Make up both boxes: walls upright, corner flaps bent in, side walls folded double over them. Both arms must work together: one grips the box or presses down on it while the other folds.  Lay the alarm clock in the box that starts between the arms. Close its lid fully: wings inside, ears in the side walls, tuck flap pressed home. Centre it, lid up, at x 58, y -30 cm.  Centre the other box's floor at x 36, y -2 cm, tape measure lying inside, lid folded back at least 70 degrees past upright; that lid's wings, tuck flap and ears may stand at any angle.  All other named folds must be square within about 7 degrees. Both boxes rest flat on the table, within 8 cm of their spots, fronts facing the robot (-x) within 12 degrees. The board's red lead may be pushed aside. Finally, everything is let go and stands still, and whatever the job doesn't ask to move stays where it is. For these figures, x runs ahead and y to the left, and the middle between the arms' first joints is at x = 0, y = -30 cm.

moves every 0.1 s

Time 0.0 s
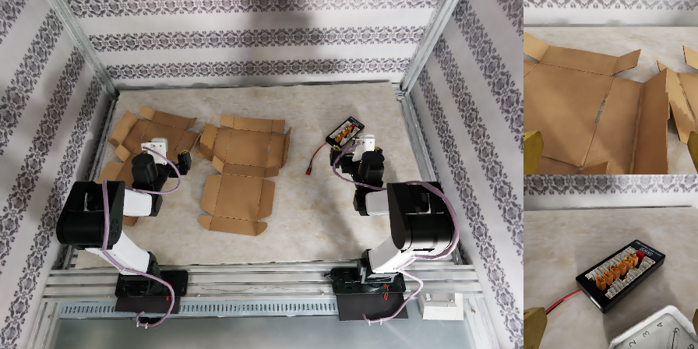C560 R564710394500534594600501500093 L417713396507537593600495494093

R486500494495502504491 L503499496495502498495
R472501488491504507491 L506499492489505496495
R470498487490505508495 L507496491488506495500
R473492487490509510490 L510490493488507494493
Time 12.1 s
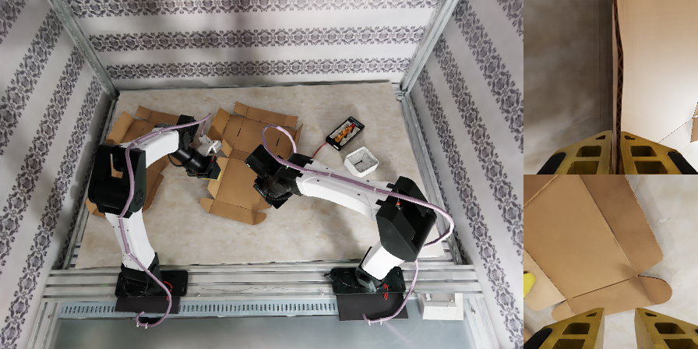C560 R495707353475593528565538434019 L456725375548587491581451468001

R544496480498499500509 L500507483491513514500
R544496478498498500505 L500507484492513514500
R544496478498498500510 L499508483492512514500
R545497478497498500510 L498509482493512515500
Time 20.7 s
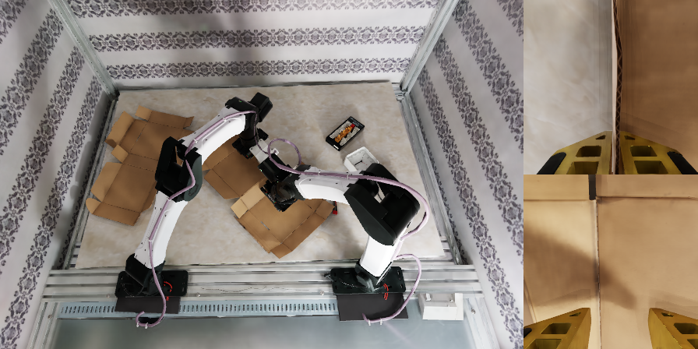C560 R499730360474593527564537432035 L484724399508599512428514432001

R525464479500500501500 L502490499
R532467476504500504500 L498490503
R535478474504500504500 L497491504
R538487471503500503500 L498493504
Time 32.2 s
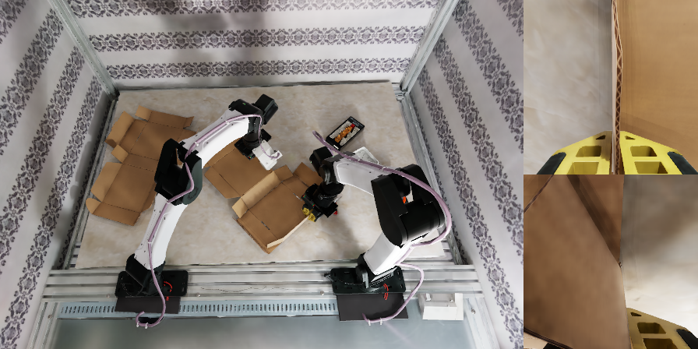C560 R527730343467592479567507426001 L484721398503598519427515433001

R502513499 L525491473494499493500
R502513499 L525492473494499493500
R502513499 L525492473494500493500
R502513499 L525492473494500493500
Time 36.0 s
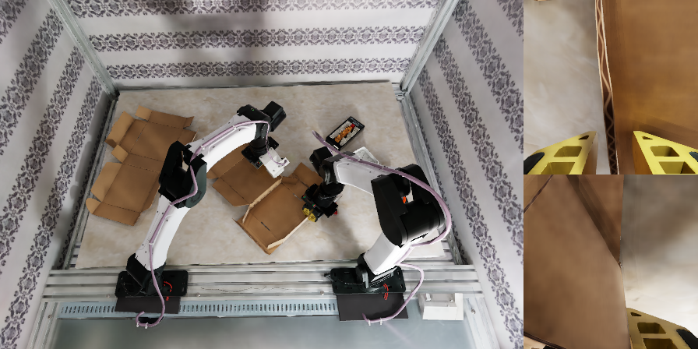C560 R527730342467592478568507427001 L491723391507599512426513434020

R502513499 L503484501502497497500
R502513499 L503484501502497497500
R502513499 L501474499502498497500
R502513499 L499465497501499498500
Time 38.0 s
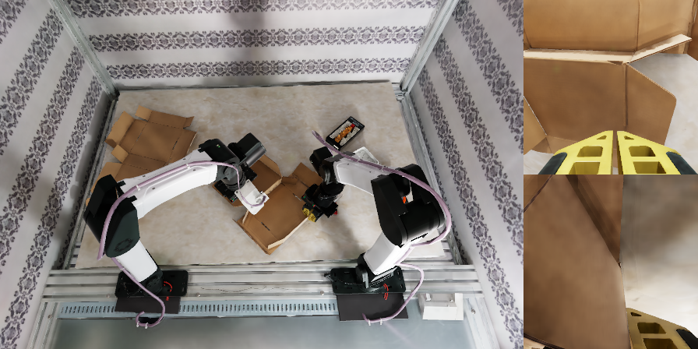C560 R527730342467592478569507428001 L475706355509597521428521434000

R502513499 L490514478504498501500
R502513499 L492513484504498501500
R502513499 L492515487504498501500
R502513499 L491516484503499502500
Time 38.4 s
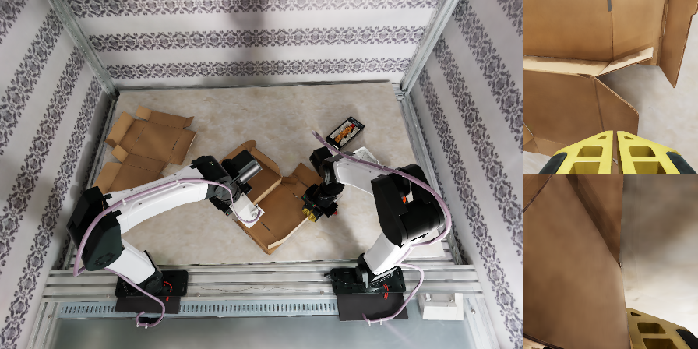C560 R527730342467592478569507428001 L472708348510596525429524434000

R502513499 L493514485502499502500
R502513499 L494512489
R502513499 L494512491
R502513499 L493512492502499503500
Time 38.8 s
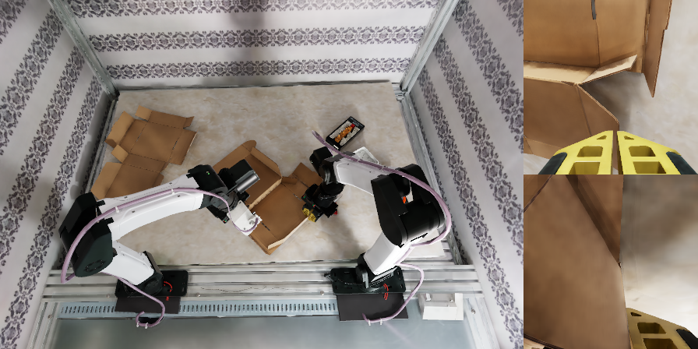C560 R527730342467592478569507428001 L471709344510596526430525434000

R502513500 L494512492502500503500
R502513500 L494512492
R502513500 L494512492
R502513500 L495511495
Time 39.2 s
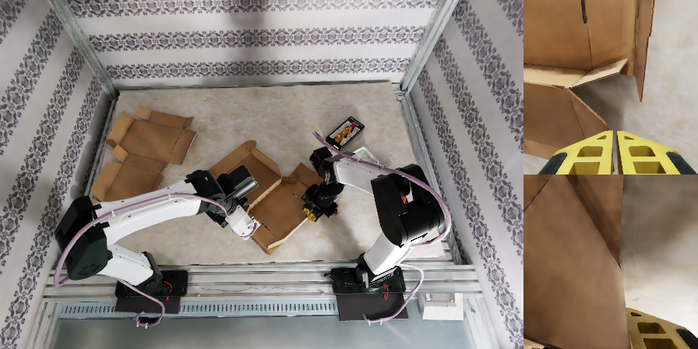C560 R527730342467592478569507428001 L470710342510596527430526434000

R502513499 L496510497
R502513499 L496510499
R502513499 L496510498
R502513499 L496510498
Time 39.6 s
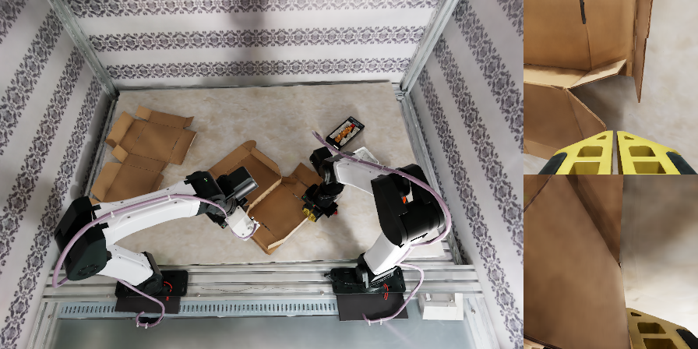C560 R527730342467592478569507428001 L469710341510596527430526434000

R502513500 L496510498
R502513500 L497508499
R502513499 L499505500
R502513500 L500503500
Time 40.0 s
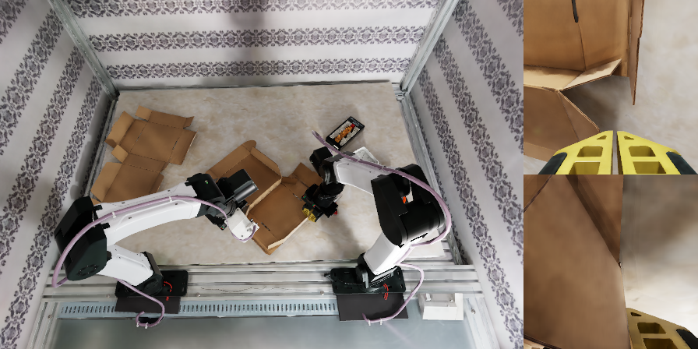C560 R527730342467592478569507428001 L469712341509596528429526434000

R502513500 L500503500
R502513500 L499503500
R502513499 L499503500
R502513500 L499503499
R502513500 L499502500
R502513499 L499502500
R502513499
R502513499
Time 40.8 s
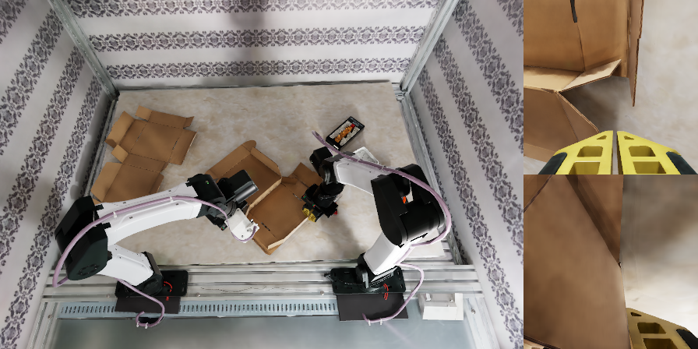C560 R527730342467592478569507428001 L469712341508596528429525434000

R502513500
R502513500
R502513499
R502513500 L503512502500499500500
R502513499 L507524504500497500500
R502513500 L508534508
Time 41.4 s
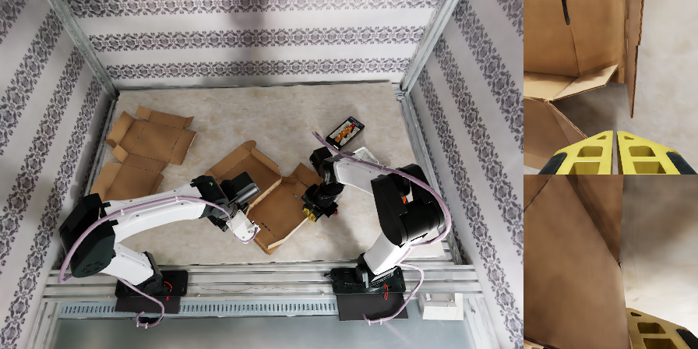C560 R527730342467592478569507428001 L469717341506596527429523433000

R502513500 L508535511
R502513500 L508520511502499497500
R502513500 L508507509503499496500
R502513500 L516498503503499496500
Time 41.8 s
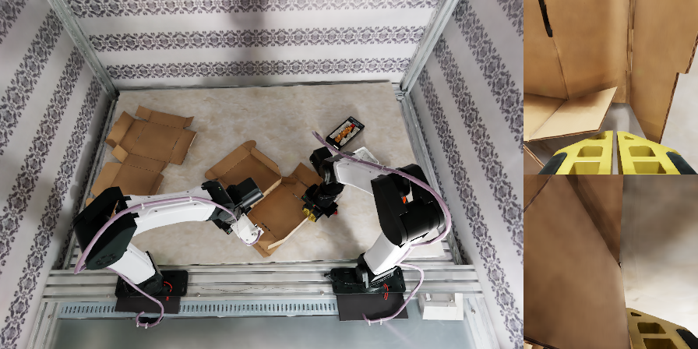C560 R527730342467592478569507428001 L470725342506596527429523433000

R502513500 L520498497502499497500
R502513500 L518498497
R502513500 L522494499502499497500
R502513500 L524491504502499496500
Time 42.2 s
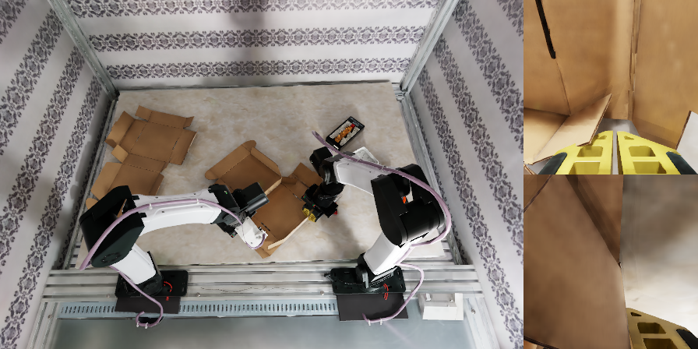C560 R527730342467592478569507428001 L474726340505596527429522433000

R502513500 L524491505502499497500
R502513500 L522492504502499497500
R502513499 L516493502
R502513500 L514493503
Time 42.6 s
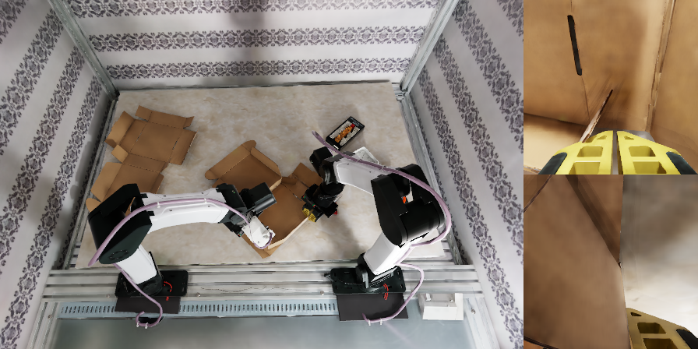C560 R527730342467592478569507428001 L478726341506596527430523433000

R502513500 L514493505
R502513499 L516492506
R502513500 L516492506
R502513500 L513492505
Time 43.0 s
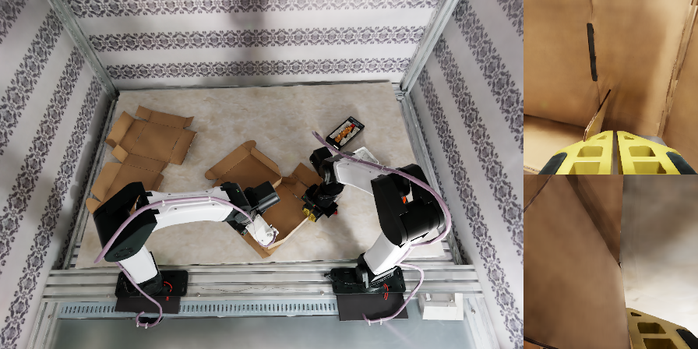C560 R527730342467592478569507428001 L481726342507596528430524433000

R502513499 L510493503
R502513500 L508494502
R502513500 L508494502
R502513500 L507494502
R502513500 L507493502
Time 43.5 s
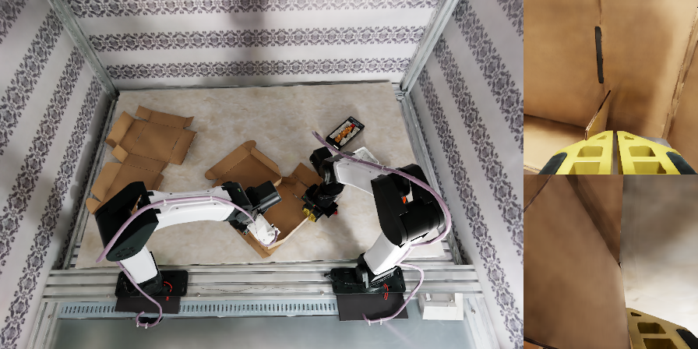C560 R527730342467592478569507428001 L482725342507596528430525433000

R502513500 L506494502
R502513500 L504496501
R502513500
R502513500
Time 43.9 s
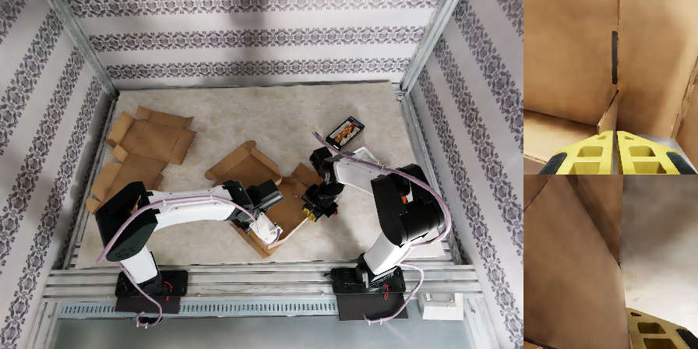C560 R527730342467592478569507428001 L484724343509595529431527433000

R502513500
R502513500
R502513500
R502513500
R502513500 L493491492
R502513500 L488482485
R502513500 L498480475501500499500
R502513500 L511479469503500496500
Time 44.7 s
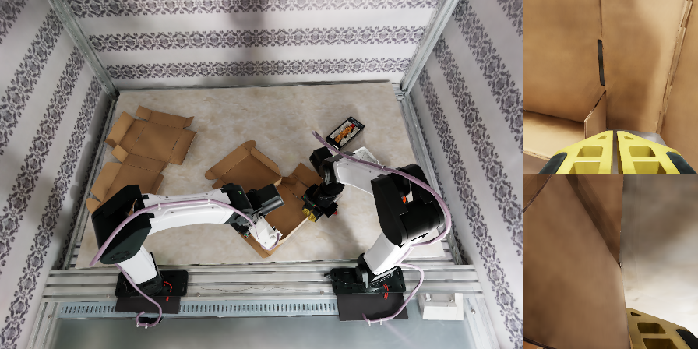C560 R527730342467592478569507428001 L484722338508595529430526434000

R502513500 L519483468504499495500
R502513500 L523485470505497494500
R502513500 L525485473506496493500
R502513500 L525487474506496493500
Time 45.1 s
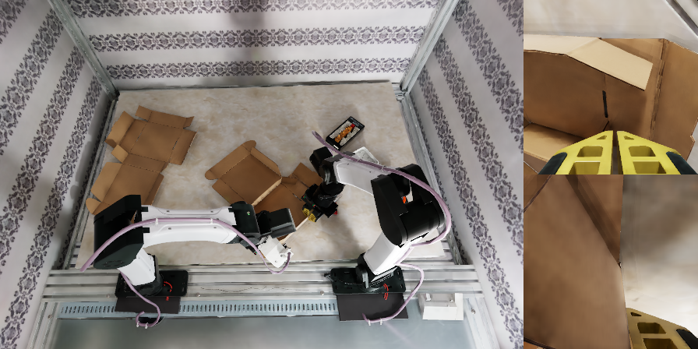C560 R527730342467592478569507428001 L493717326515593533430533437000

R502513499 L524490473506495494500
R502513500 L524492474505495495500
R502513500 L524493475505495495500
R502513500 L517506491504495496500
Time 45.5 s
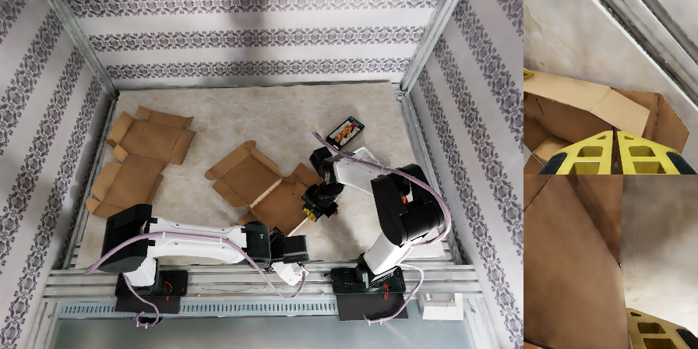C560 R527730342467592478569507428001 L502715316520591537432540439000

R502513500 L509519506503495498500
R502513500 L506530517502496499500
R502513500 L507536522502497498500
R502513500 L505527518502498498500
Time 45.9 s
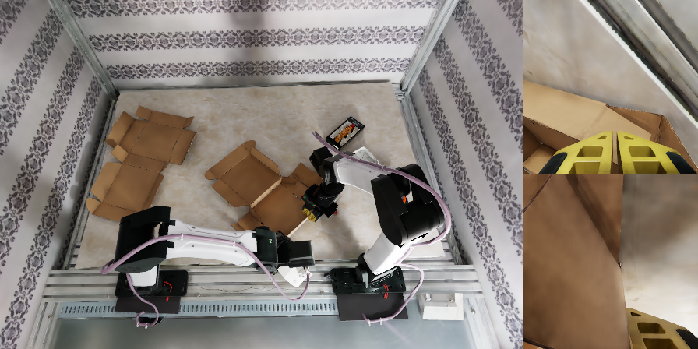C560 R527730342467592478569507428001 L503723317516591539433539437000

R502513500 L504515512502499497500
R502513499 L495504507501501496500
R502513500 L484502506501501497500
R502513500 L477501510
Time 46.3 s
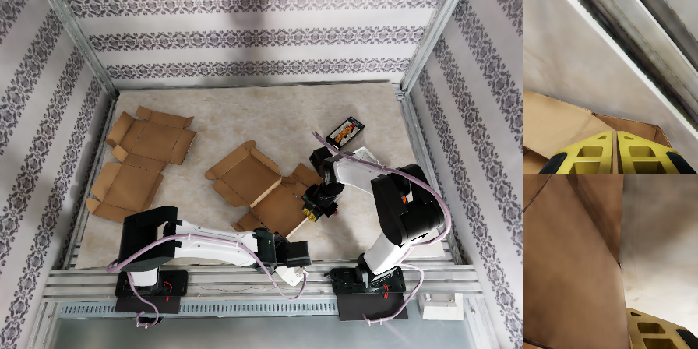C560 R527730342467592478569507428001 L500728318514591539433538436000

R502513500 L481493515501501496500
R502513500 L492490524501500494500
R502513500 L498492529501501494500
R502513500 L504494526501502495500
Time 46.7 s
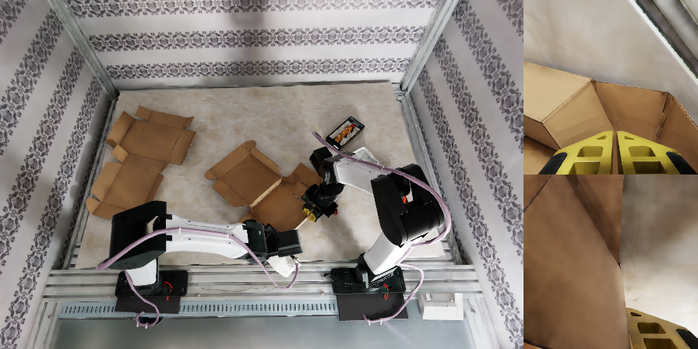C560 R527730342467592478569507428001 L496727325514590540435539435000

R502513500 L506496520500503496500
R502513500 L506496511500503496500
R502513500 L507496506499503496500
R502513500 L507496504499503495500
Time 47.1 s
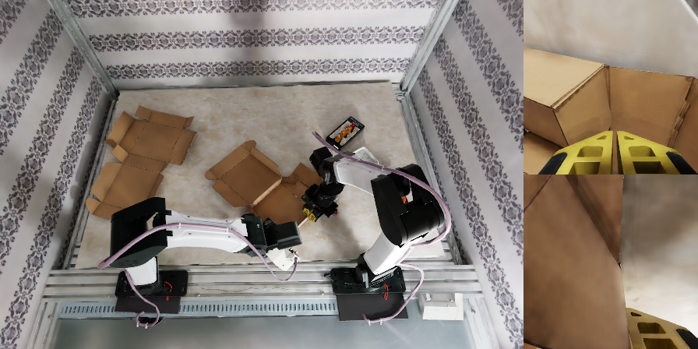C560 R527730342467592478569507428001 L495727328514590541434539436000

R502513500 L507496503499502495500
R502513500 L501485497499502495500
R502513500 L494474491499502495500
R502513500 L488467488498500503514
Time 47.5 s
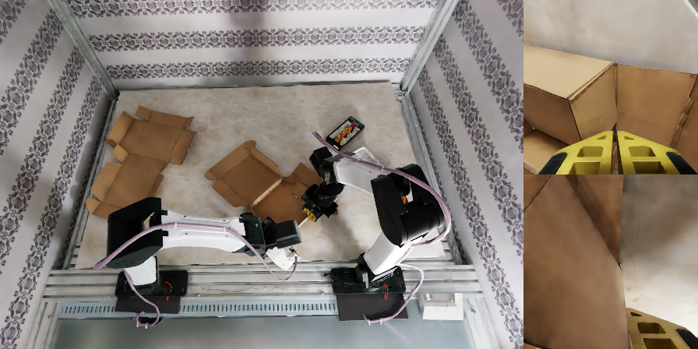C560 R527730342467592478569507428001 L496723328517589541434542437001

R502513500 L482465488497499512508
R502513499 L479472488495498521512
R502513500 L473479489494497526505
R502513500 L466494491494496529517
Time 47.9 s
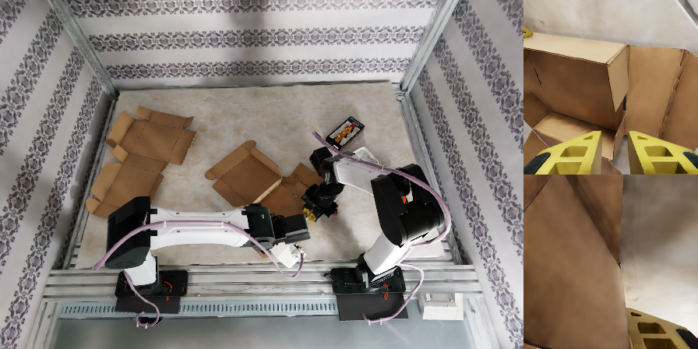C560 R527730342467592478569507428001 L496712327507592539431533435018

R502513500 L463501492494496529513
R502513500 L465501493495497527507
R502513500 L469499495495497524513
R502513500 L471497496496497523513
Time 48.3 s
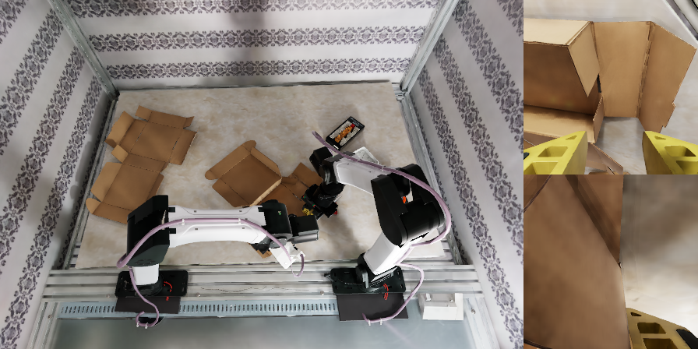C560 R527730342467592478569507428001 L491711326487592536427516433037

R502513500 L472497497496497523506
R502513500 L475498497497497519500
R502513500 L478498497497498514500
R502513500 L479498497498498510500
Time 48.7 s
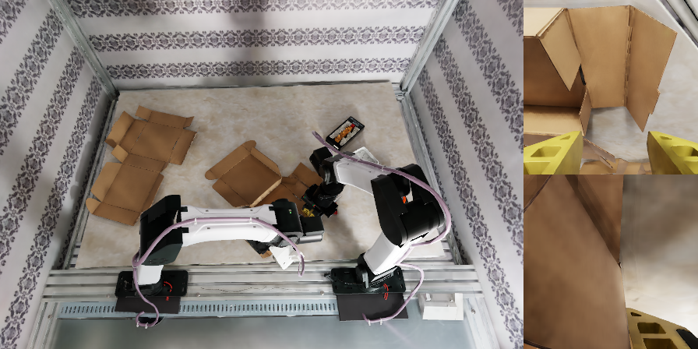C560 R527730342467592478569507428001 L489711325475591534427506432040

R502513500 L483498498498498508500
R502513500 L486499498499498507500
R502513500 L487499499499498506500
R502513500 L489499499499499505500
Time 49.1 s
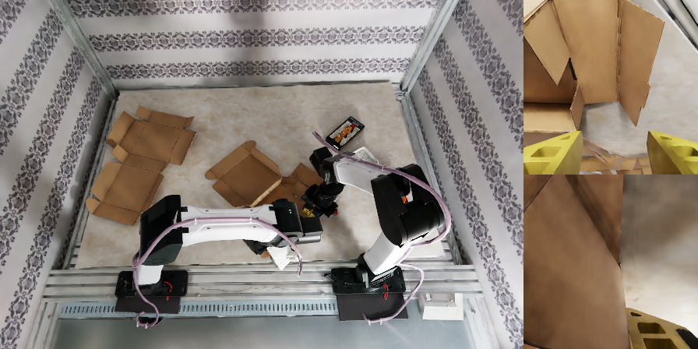C560 R527730342467592478569507428001 L486710325472590533427503431040

R502513500 L492500499499499504500
R502513500 L495501500
R502513500 L497501500
R502513500
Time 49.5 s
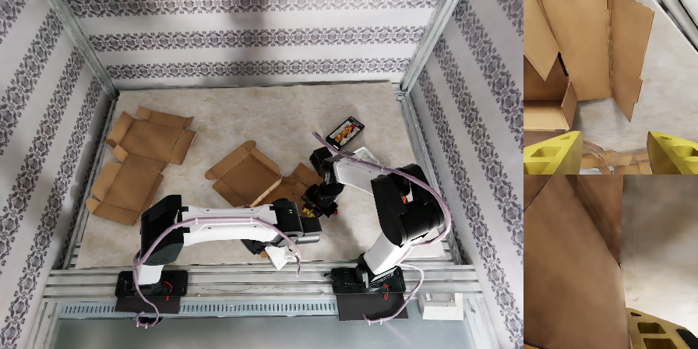C560 R527730342467592478569507428001 L485710325469589533428500431040

R502513500
R502513500
R502513500
R502513500 L498509497504500495500
R502513500 L494518494508500491500
R502513500 L492526492512500487500
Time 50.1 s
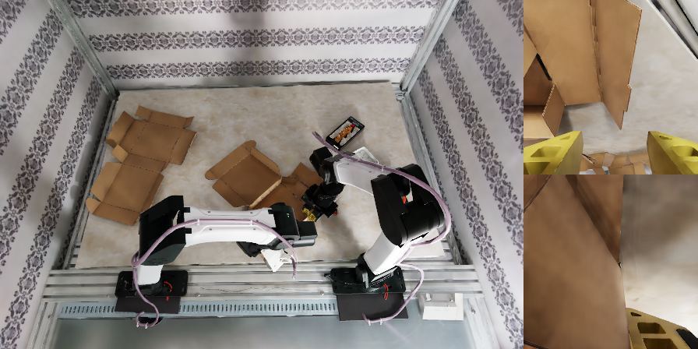C560 R527730342467592478569507428001 L480715323466588533429499430040

R502513500 L500522492516501481500
R502513500 L514518498514501480500
R502513500 L520518505510501482500
R502513500 L522520509507500485500
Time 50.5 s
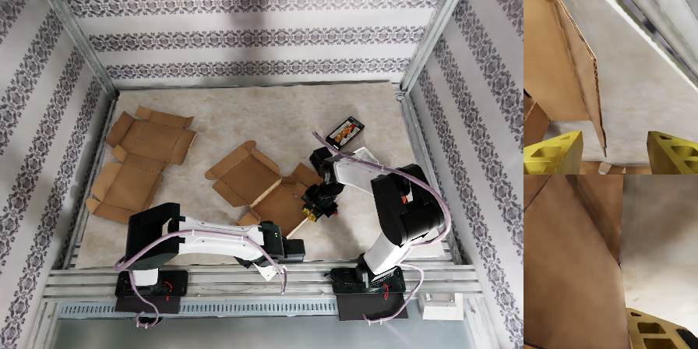C560 R527730342467592478569507428001 L478723321474588541429511430040

R502513500 L519523509506501489500
R502513500 L515517507505501492500
R502513500 L511512506505501494500
R502513500 L509506507505501495491
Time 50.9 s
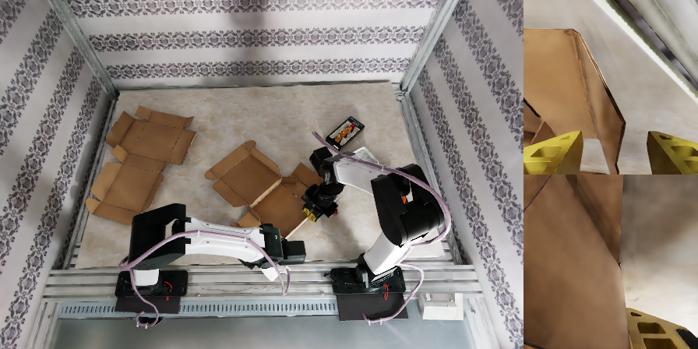C560 R527730342467592478569507428001 L481727322478588542430515431038

R502513500 L508503507504501496491
R502513500 L508502508504501496485
R502513500 L508502509504501497489
R502513500 L510501509504501497484
